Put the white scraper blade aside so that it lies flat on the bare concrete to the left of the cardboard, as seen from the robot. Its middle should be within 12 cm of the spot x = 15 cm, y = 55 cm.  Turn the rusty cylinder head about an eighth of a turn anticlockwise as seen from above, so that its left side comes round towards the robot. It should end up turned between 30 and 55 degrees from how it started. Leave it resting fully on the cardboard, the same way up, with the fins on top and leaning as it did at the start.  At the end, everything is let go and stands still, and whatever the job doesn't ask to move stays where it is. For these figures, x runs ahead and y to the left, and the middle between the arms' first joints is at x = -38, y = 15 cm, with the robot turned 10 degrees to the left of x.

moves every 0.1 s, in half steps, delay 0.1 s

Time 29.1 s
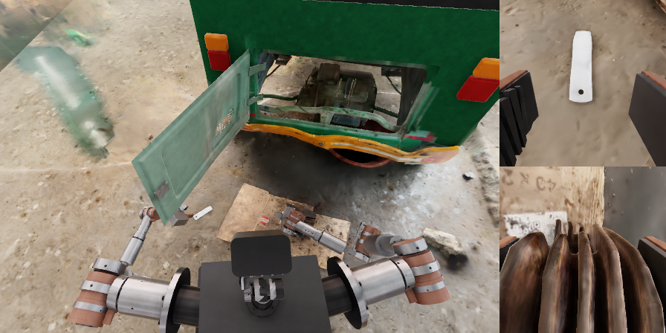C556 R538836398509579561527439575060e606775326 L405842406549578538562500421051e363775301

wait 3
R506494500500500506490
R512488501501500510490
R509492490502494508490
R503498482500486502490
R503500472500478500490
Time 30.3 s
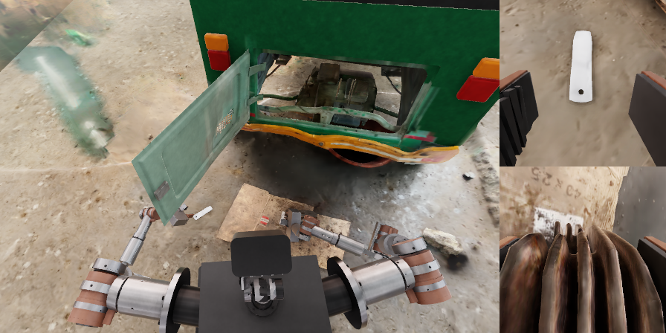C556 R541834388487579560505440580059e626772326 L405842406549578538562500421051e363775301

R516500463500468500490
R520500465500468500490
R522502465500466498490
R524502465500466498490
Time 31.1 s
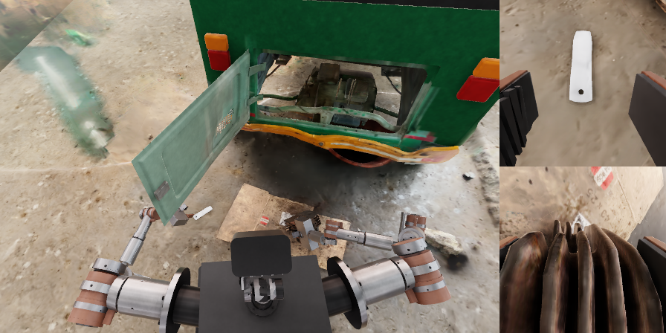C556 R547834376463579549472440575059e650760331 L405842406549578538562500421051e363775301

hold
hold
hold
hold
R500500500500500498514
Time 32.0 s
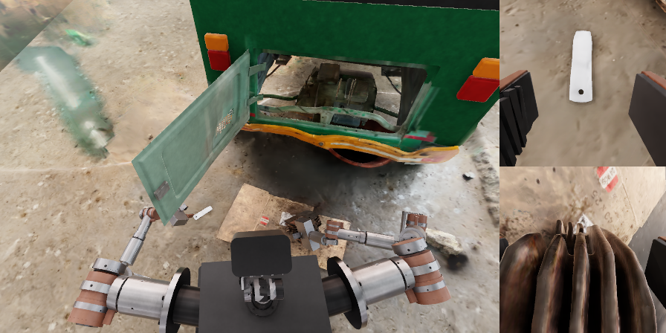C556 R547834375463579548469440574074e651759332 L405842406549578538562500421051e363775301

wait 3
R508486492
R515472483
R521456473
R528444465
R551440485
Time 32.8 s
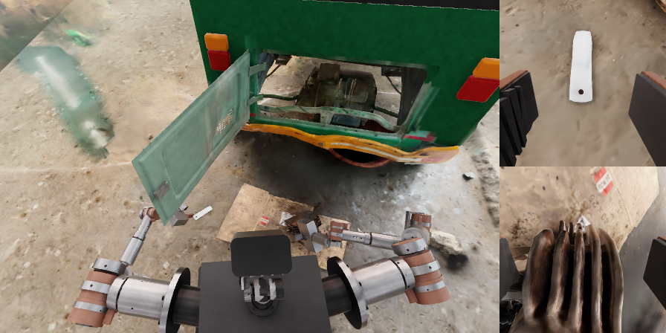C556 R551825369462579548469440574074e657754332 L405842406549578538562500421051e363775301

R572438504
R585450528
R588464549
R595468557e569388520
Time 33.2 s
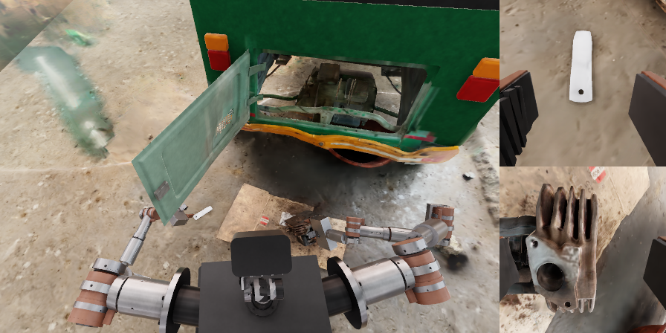C556 R567814373461579547469441574074e670739334 L405842406549578538562500421051e363775301

R593466557e561386511
R581470552
R568478540
R549484529
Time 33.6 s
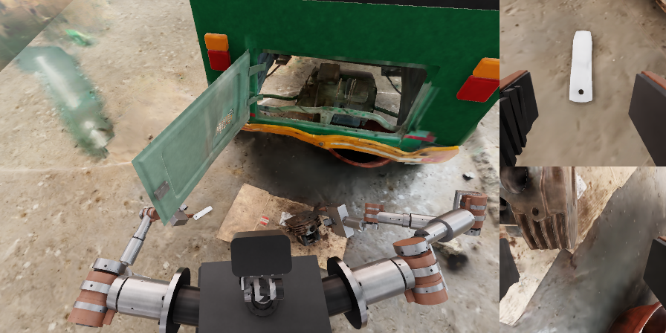C556 R584807383461579548469440574074e681720335 L405842406549578538562500421051e363775301

R535488520
R518494509
R506498504
hold
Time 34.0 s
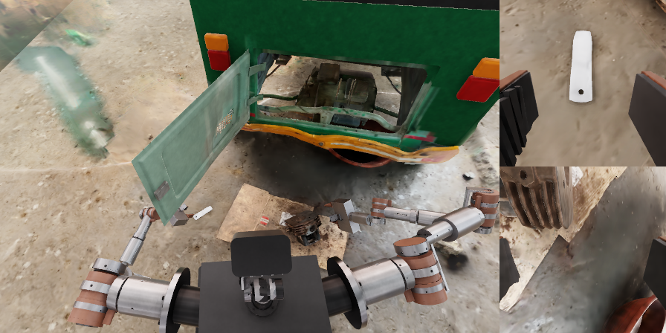C556 R588806386462579548469440574074e684714334 L405842406549578538562500421051e363775301

hold
hold
hold
hold
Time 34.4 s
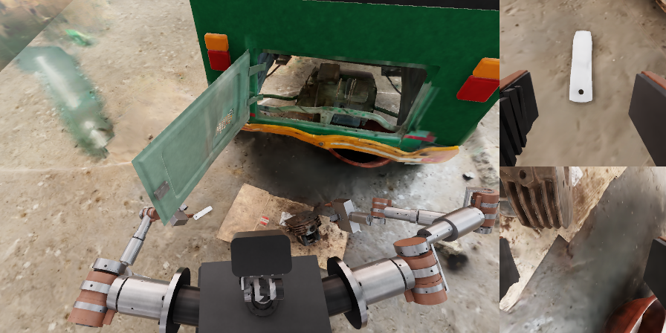C556 R588806386462579548469440574074e684714334 L405842406549578538562500421051e363775301

hold
hold
hold
hold
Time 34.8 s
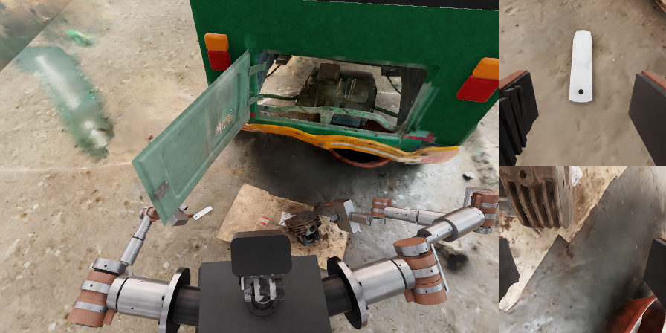C556 R588806386462579548469440574074e684714334 L405842406549578538562500421051e363775301

hold
hold
hold
hold
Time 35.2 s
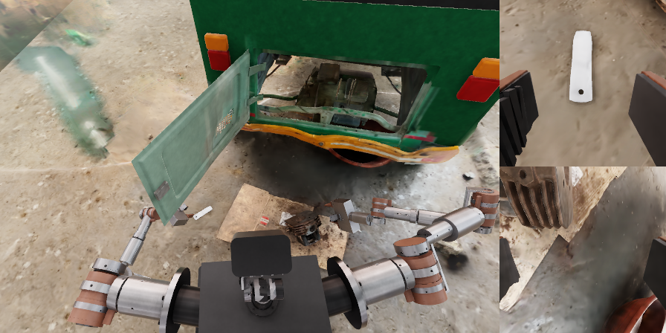C556 R588806386462579548469440574074e684714334 L405842406549578538562500421051e363775301

done
